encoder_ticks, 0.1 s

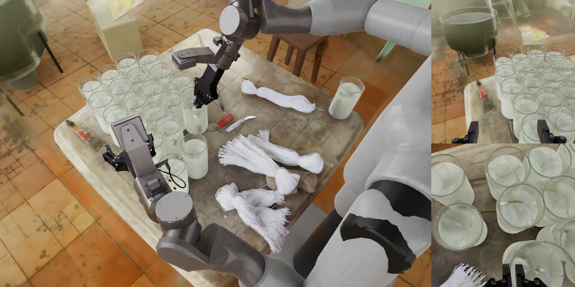R joints 77 14 -81 -68 40 53 41, 514 83 209, 13 47 -87, 97 -26 0, 6. L joints 6 12 -30 -127 0 48 -46, 470 338 318, 93 -24 -28, -26 -97 -3, 70. Camera 66 468 857, 40 -41 -82, -72 -70 0
2924,2202,1123,1276,2501,2648,2509,6,2114,2189,1704,601,2051,2594,1528,70

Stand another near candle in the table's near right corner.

2925,2204,1129,1273,2503,2647,2507,0,2114,2189,1704,601,2051,2594,1528,70
